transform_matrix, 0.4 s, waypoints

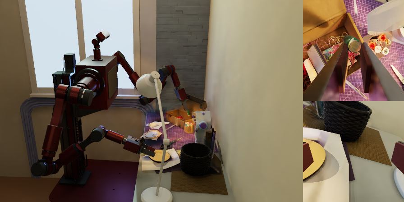R 392 -433 104, 94 -2 -35, 10 -95 30, 92. L 566 126 133, 37 -18 -91, 19 -95 26, 14. Camera 526 -1711 852, -10 93 -34, 99 11 0
right matrix: 0.338 0.098 0.936 0.392 0.317 -0.948 -0.015 -0.433 0.886 0.302 -0.351 0.104; gripper: 0.092
left matrix: 0.910 0.187 0.370 0.566 0.267 -0.947 -0.179 0.126 0.317 0.262 -0.912 0.133; gripper: 0.014

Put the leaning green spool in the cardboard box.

left matrix: 0.910 0.186 0.371 0.569 0.266 -0.947 -0.179 0.142 0.318 0.261 -0.911 0.113; gripper: 0.010
